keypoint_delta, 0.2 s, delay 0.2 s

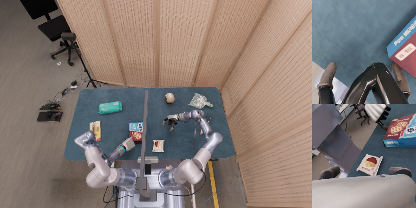R 103 1243 519, -57 43 -70, -47 52 71, 97, tips -10 68 139, -19 153 143, -23 81 89, -39 73 79, -55 74 71. L -218 1352 392, -10 98 -14, 76 17 63, 96, tips 29 66 138, 42 150 141, 34 79 81, 48 76 68, 58 79 49. Camera 1383, 1 86 51, 100 -1 0

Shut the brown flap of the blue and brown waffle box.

R500500500498502503502498496i500500500 L500502508505501504498500498i500500500
